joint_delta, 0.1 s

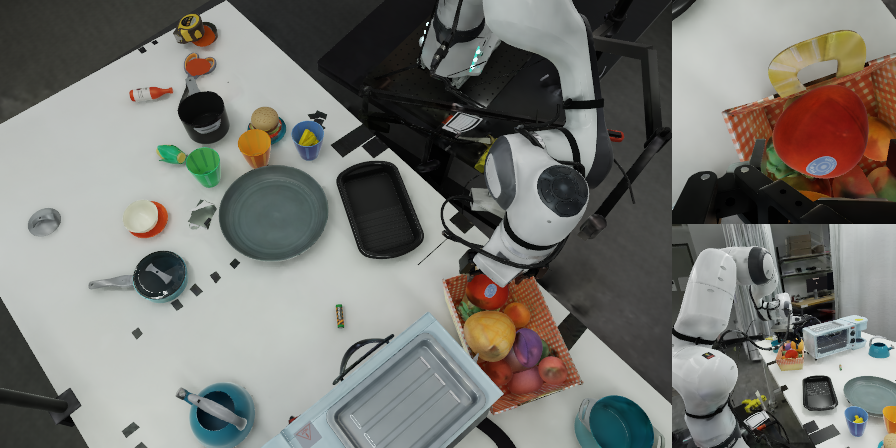R joints 25 32 16 -103 -13 133 12, 497 413 145, -1 -2 -100, -59 81 -1, 86. Camera 968 416 1081, -35 -29 -89, -63 77 0

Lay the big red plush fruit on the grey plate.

R510551488514485545510500
